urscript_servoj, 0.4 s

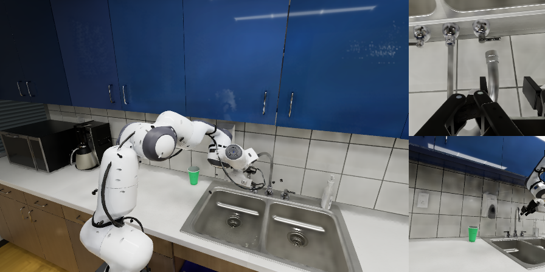R joints -7 13 -16 -115 77 164 -85, 672 -285 266, 76 -6 -65, 10 99 3, 47. Camera -361 -432 824, 88 34 -32, 36 -93 0
servoj([-0.1157, 0.2280, -0.2761, -2.0010, 1.3491, 2.8588, -1.4922])
rq_move(117)

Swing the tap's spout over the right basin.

servoj([-0.1119, 0.2241, -0.2756, -2.0090, 1.3456, 2.8881, -1.5040])
rq_move(115)
